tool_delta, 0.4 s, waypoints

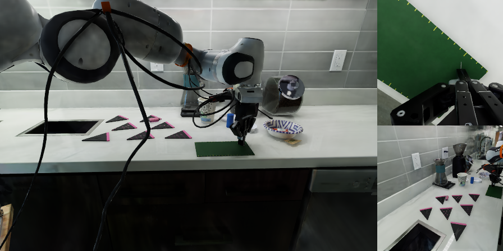R 194 335 665, 2 100 2, 73 -2 68, 1. Camera 351, 0 38 93, 100 0 0

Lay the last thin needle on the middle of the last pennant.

R517482463500500492499
